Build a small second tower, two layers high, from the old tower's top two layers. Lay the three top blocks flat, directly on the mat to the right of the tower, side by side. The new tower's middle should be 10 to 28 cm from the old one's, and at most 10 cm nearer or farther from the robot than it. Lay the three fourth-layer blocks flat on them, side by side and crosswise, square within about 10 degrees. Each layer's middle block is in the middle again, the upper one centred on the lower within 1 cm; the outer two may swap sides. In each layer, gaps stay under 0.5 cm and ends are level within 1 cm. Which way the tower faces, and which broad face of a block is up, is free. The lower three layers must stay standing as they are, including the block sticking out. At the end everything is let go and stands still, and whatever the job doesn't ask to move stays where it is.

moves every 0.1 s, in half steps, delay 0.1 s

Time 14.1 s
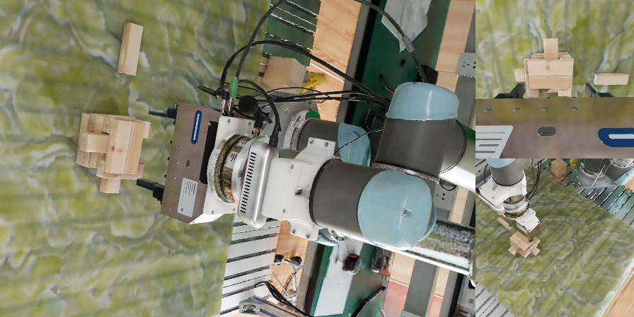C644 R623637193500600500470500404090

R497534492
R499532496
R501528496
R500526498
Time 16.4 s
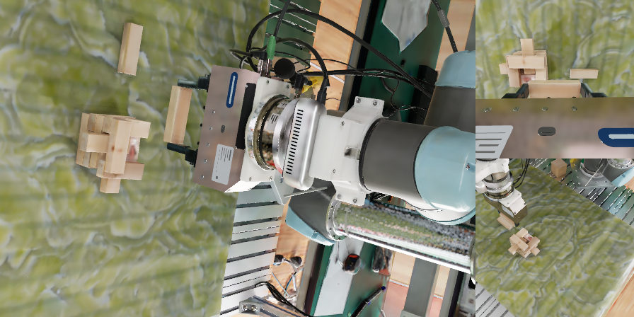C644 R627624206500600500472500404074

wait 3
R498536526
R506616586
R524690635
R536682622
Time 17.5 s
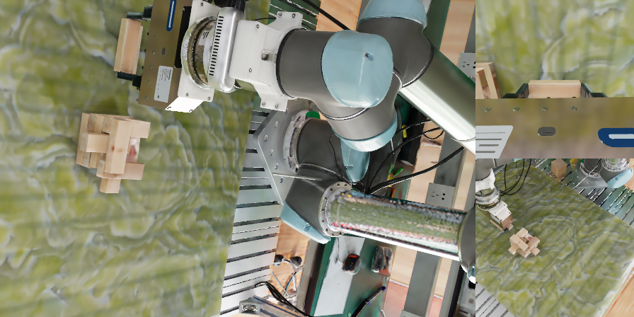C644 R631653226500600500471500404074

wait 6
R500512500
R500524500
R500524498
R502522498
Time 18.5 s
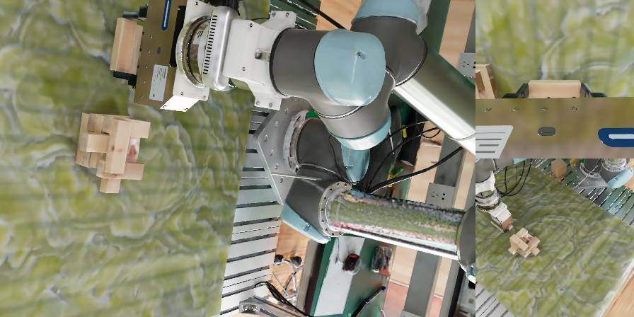C644 R630655226500600500471500404074

R504520499
R506522497
R508516497
R506508499
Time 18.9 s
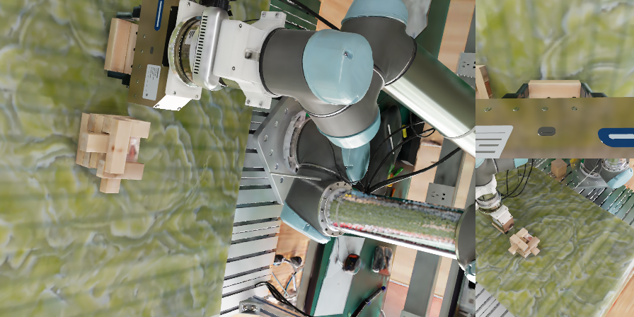C644 R631658226500600500472500404074

R504504499
R502502500500498500517
R502502500500498500517
R502500500500498500513
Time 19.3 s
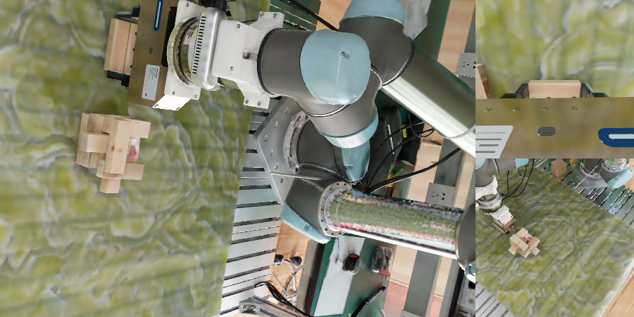C644 R631659226500600500472500404082

R502498500
R502484500
R502474500
R498446498
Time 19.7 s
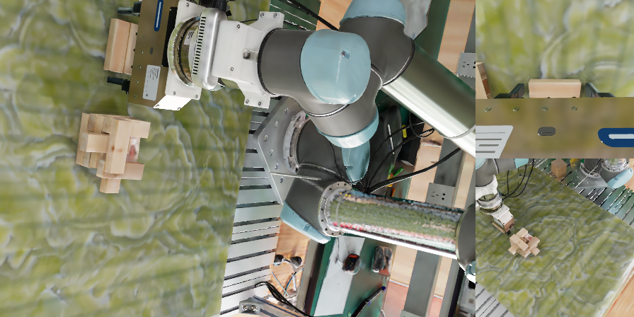C644 R632658225500600500472500404090

R497428495
R485414474500502500500
R478416455
R467424433
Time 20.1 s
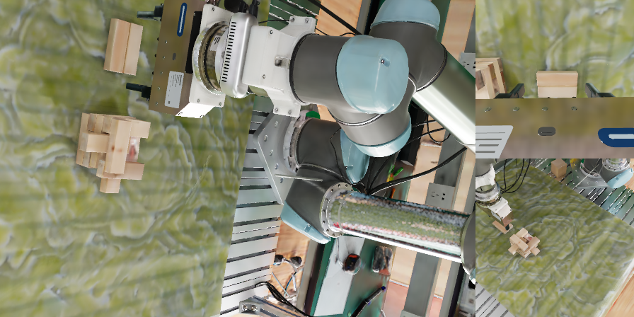C644 R630647223501600499472500404090

R465430429
R464440426
R465444429
R472456442502502500500
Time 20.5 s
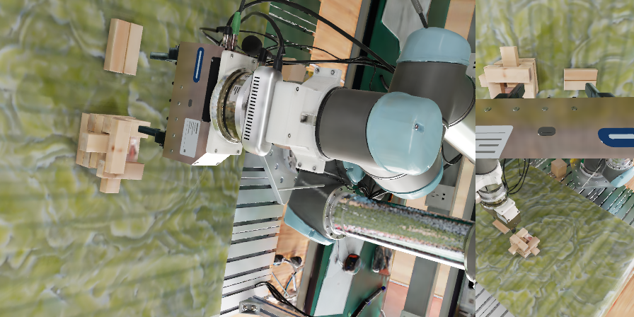C644 R624635210501600499471499404090

R478462455
R491478479
R495488491
hold
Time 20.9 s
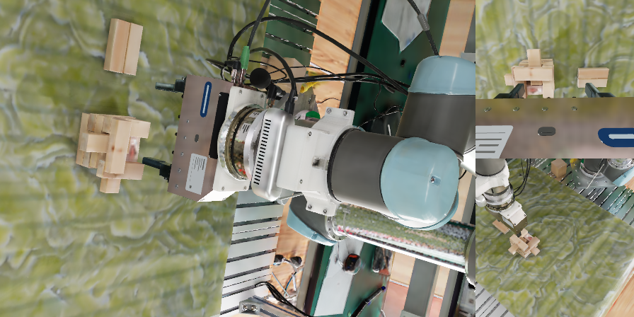C644 R621630203501600500470500405090

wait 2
R495500489
R491502479
R489504476
R491512479
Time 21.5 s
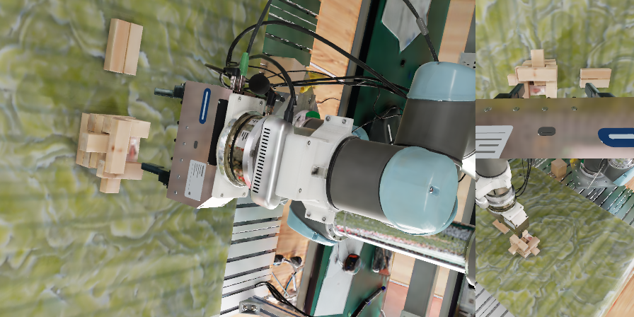C644 R620630201500600500470500405090

R491518481
R491520481
R492522483
R494526483
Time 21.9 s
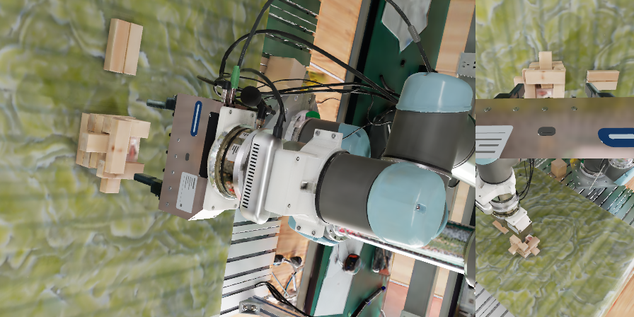C644 R618632197500600500470500405090

R496524485
R496526487
R495530489
R497530492
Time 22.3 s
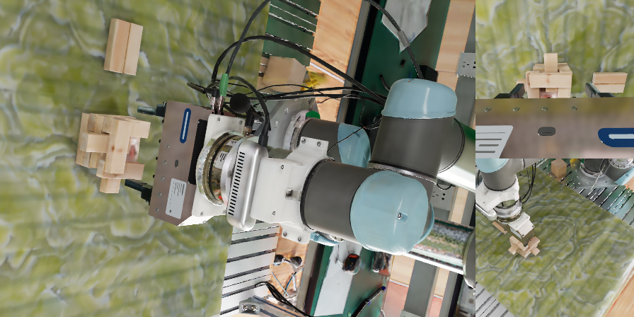C644 R617636195500600500470500405090

R499530494
R499530496
R501530496
R500526498
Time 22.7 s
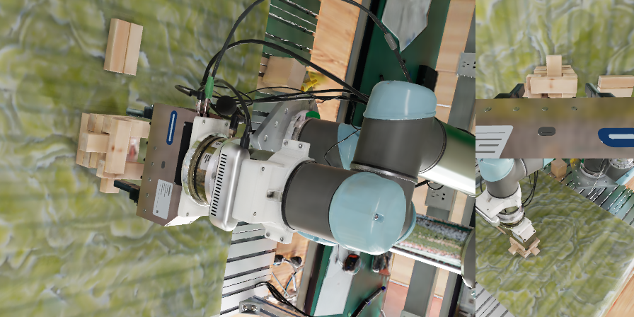C644 R616641194500600500470500405090

R502524498
R500518500
R502510500
R500504500500498500473
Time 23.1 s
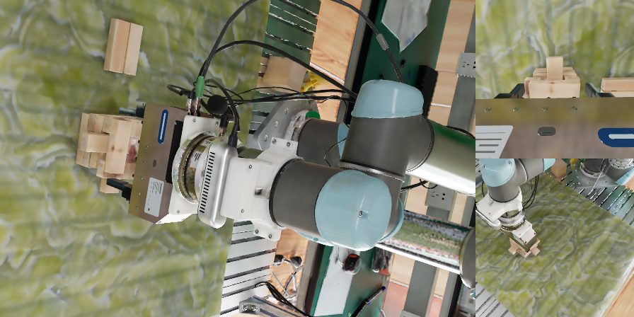C644 R616644194500600500470500405090

R502502500500498500473
R502502500500500500483
R502502500500500500489
R502502500500500500489
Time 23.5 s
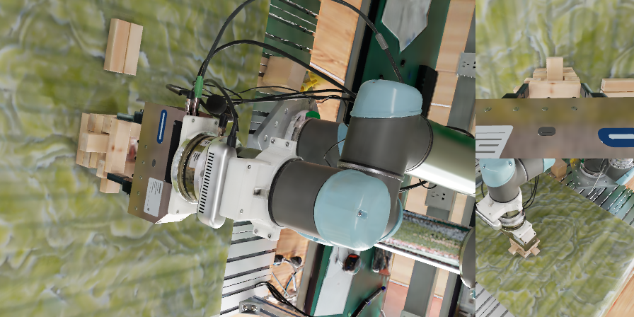C644 R616644194500600500471500404074

R502502500500500500489
R502486500
R502470500
R509446525
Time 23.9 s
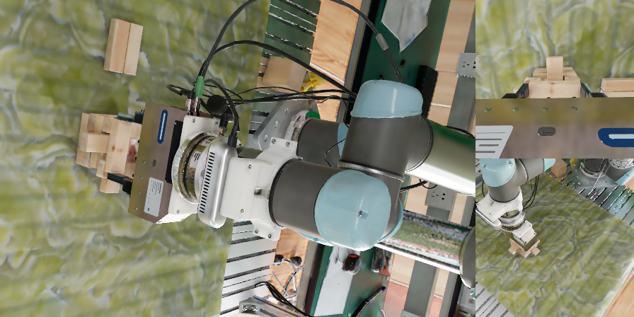C644 R616643193500600500470500404074

R513434552500498500490
R515440565
R514454557500496500490
R508476531
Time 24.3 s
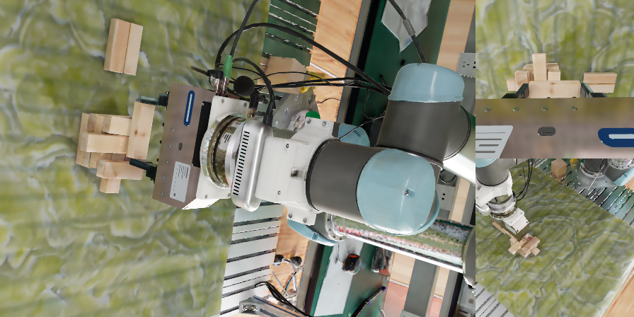C644 R619633201501600500471500404074

R504488515
hold
hold
R502524531
R511584596
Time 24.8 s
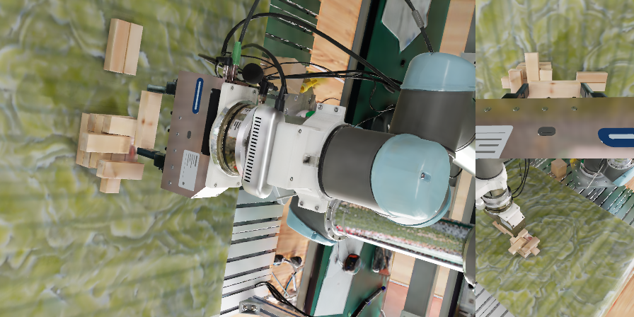C644 R619632205501600500472500404074

R529640653
R537636640
R526576574
R507524519
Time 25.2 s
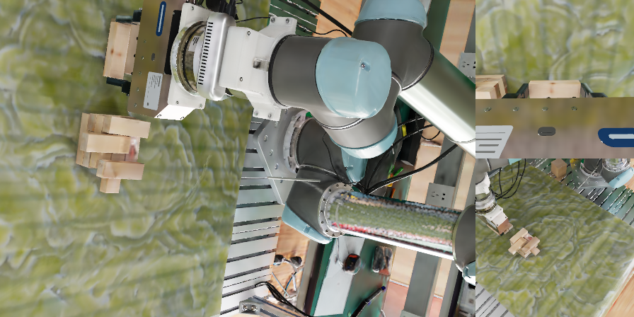C644 R624651227500600500472501404074

hold
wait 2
R500514500
R500526500
R500526500
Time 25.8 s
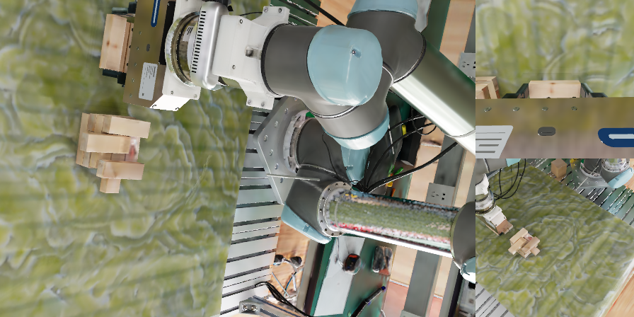C644 R624653228500600500472500404074

R502522498
R502522498
R504522499
R506516499
